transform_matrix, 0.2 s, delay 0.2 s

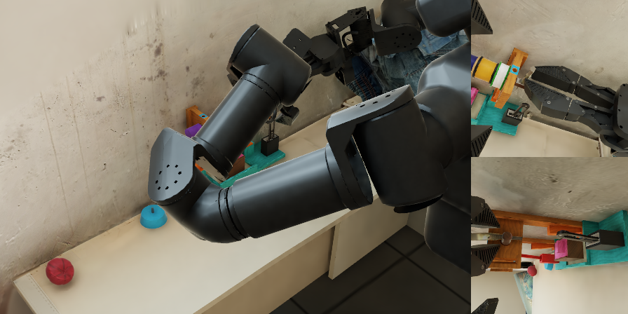R 517 -40 203, 27 90 -35, -96 25 -10, 22. L 487 24 206, 64 -37 -67, -76 -38 -52, 108. Camera -318 775 904, 60 -51 -61, -65 -76 0
right matrix: 0.004 -0.964 0.267 0.517 -0.362 0.247 0.899 -0.040 -0.932 -0.100 -0.348 0.203; gripper: 0.022
left matrix: 0.061 -0.763 0.643 0.487 -0.848 -0.380 -0.370 0.024 0.526 -0.523 -0.671 0.206; gripper: 0.108

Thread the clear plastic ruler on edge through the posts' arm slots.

right matrix: 0.007 -0.963 0.268 0.516 -0.357 0.248 0.901 -0.045 -0.934 -0.102 -0.342 0.209; gripper: 0.023
left matrix: 0.073 -0.766 0.638 0.484 -0.847 -0.386 -0.366 0.032 0.527 -0.514 -0.677 0.206
